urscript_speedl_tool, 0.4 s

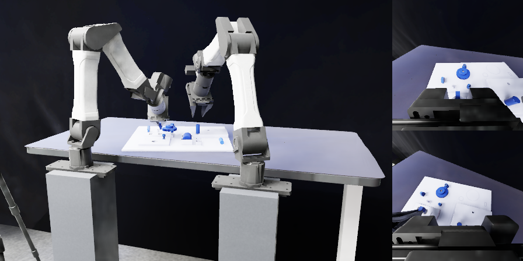R 8 245 1357, -20 71 68, 96 1 27, 36. L -140 286 1363, 1 42 91, 100 0 -1, 9. Camera 343, 0 22 98, 100 0 0

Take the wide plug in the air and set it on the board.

speedl(in_tool([-0.001, 0.000, 0.001, 0.00, 0.00, 0.00]), a=5) # right
rq_move(130) # right
speedl(in_tool([0.000, 0.000, 0.000, 0.00, 0.00, 0.00]), a=5) # left
rq_move(255) # left
